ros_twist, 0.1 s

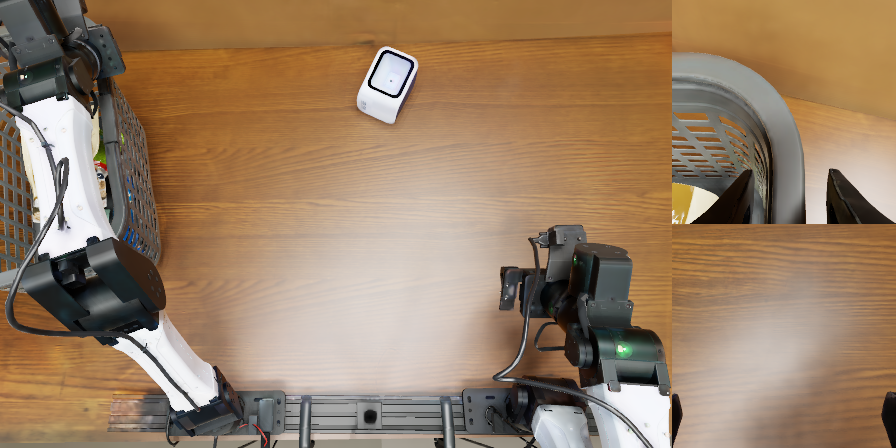R 206 -259 143, 56 1 -83, 1 -100 0, 99. L 551 427 285, 77 19 -61, 24 -97 0, 34. Camera 33 34 904, 33 3 -95, -1 -100 -3

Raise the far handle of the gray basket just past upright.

right_twist: {linear: {x: 0.000, y: 0.000, z: 0.000}, angular: {x: 0.00, y: 0.00, z: 0.00}}
right_gripper: {position: 0.099}
left_twist: {linear: {x: 0.000, y: 0.000, z: 0.000}, angular: {x: 0.00, y: 0.00, z: 0.00}}
left_gripper: {position: 0.017}
